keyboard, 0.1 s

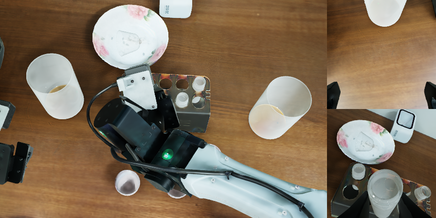R -1 655 306, -1 51 86, 95 -26 17, 29. L -264 661 192, 12 87 48, 97 0 -24, 87. Camera 856, 4 92 38, 100 -4 0

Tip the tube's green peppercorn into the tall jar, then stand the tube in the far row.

R> x4
